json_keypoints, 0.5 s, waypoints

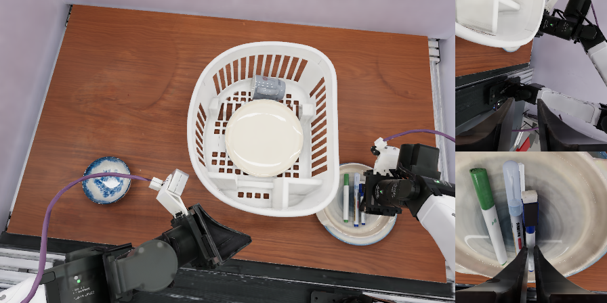R 243 -330 33, 15 5 -99, 1 -100 -5, 8. L 136 -17 244, 51 -72 -46, 16 -45 88, 28. Camera 144 3 778, 26 3 -96, 11 -99 0
{"right": {"points": [225.5, -335.5, 152.0, 243.2, -315.4, 34.2, 243.6, -343.7, 32.8]}, "left": {"points": [74.7, 70.0, 299.1, 140.0, -27.6, 265.0, 132.5, -6.3, 222.9]}}

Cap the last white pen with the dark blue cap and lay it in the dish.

{"right": {"points": [237.0, -338.6, 146.8, 254.0, -329.0, 28.0, 253.7, -349.0, 28.0]}, "left": {"points": [74.7, 70.0, 299.1, 140.0, -27.6, 264.9, 132.5, -6.3, 223.0]}}
